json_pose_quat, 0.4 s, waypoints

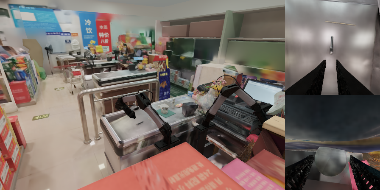R -398 -505 108, -65 -10 -75, -3 99 -10, 90. L 423 313 74, 1 -58 -81, -100 -4 2, 28. Camera -743 891 836, 80 -47 -37, -50 -87 0
{"right": {"position": [-0.398, -0.505, 0.108], "rotation": [0.350, -0.006, -0.935, 0.053], "gripper": 0.090}, "left": {"position": [0.423, 0.313, 0.074], "rotation": [0.219, 0.689, -0.656, 0.216], "gripper": 0.028}}

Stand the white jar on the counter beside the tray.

{"right": {"position": [-0.399, -0.505, 0.109], "rotation": [0.351, 0.000, -0.935, 0.051], "gripper": 0.087}, "left": {"rotation": [0.220, 0.689, -0.656, 0.216], "gripper": 0.029}}
